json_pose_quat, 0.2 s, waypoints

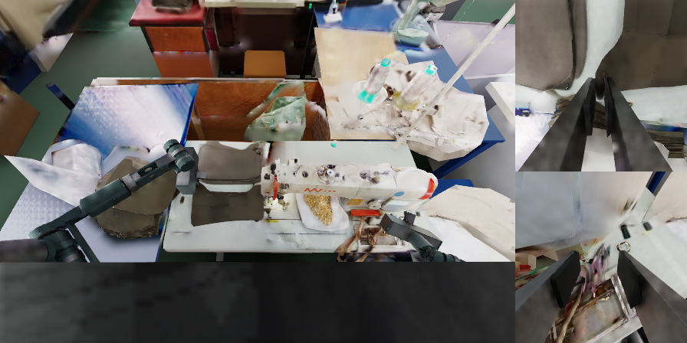R 357 -534 61, 58 -27 -77, -43 -90 0, 39. L 509 246 74, 8 1 -100, -100 -1 -8, 8. Base. Camera 112 -1 886, 48 0 -88, 0 -100 0
{"right": {"position": [0.357, -0.534, 0.061], "rotation": [0.074, 0.917, -0.206, 0.334], "gripper": 0.039}, "left": {"position": [0.509, 0.246, 0.074], "rotation": [0.033, -0.709, 0.704, -0.026], "gripper": 0.008}, "base": [0.000, 0.000, 0.000]}

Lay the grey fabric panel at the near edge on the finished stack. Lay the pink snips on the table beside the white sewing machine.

{"right": {"position": [0.354, -0.533, 0.067], "rotation": [0.074, 0.916, -0.209, 0.334]}, "left": {"position": [0.545, 0.246, 0.077], "rotation": [0.050, -0.708, 0.703, -0.044], "gripper": 0.000}}
